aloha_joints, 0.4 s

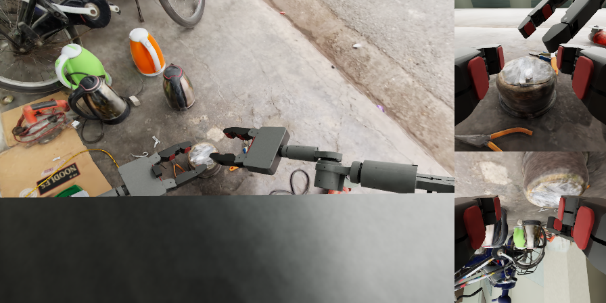R joints 127 -72 -3 65 20 0 25, 548 19 137, 36 73 -58, -89 45 0, 106. L joints -80 -73 132 -45 16 -52 -13, 493 128 136, 53 -81 -24, -84 -54 -5, 106. Torso joints 62. Base. Camera 139 1 979, 41 -1 -91, -1 -100 0
[-1.394, -1.272, 2.301, -0.777, 0.286, -0.914, -0.223, 1.00, 2.212, -1.250, -0.056, 1.142, 0.347, -0.004, 0.441, 1.00, 0.062, 0.000, 0.000, 0.000]

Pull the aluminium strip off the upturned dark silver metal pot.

[-1.408, -1.284, 2.301, -0.731, 0.283, -0.942, -0.215, 1.00, 2.214, -1.284, -0.067, 1.089, 0.356, 0.017, 0.441, 1.00, 0.062, 0.000, 0.000, 0.000]
